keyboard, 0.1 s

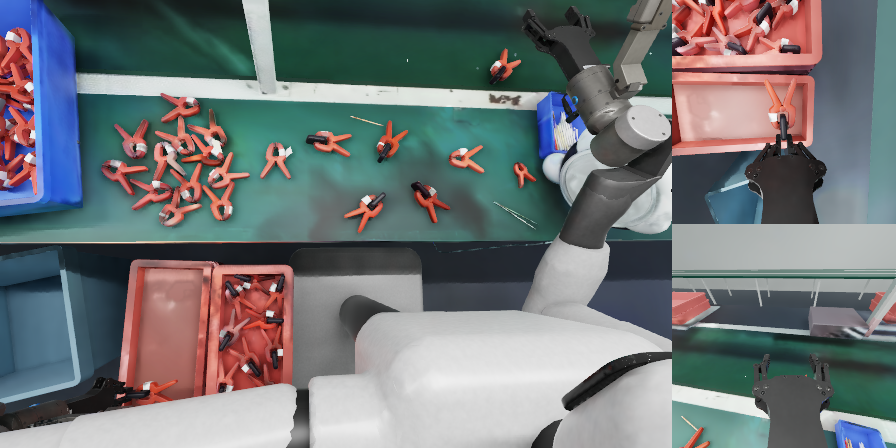R 420 492 428, -15 27 95, 99 0 16, 72. L -354 783 -259, 34 94 -7, -3 -7 -100, 10. Camera 718, 10 99 13, 99 -10 0

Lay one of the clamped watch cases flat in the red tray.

L> a3 f5 s10 j1 x10
